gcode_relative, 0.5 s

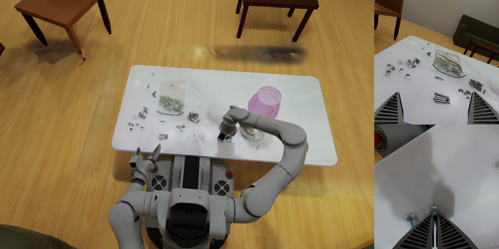R 502 -202 15, 11 -5 -99, 49 87 1, 5. L 350 244 133, 92 -4 -39, 10 -94 33, 119. Camera -126 8 1333, 47 3 -88, 7 -100 1

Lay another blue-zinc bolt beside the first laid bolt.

T1 G91 G1 X-0.7 Y-0.5 Z25.8 A0.0 B-0.1 C-0.1 S0.0
T2 G91 G1 X0.0 Y0.0 Z0.0 A0.0 B0.0 C0.0 S118.6
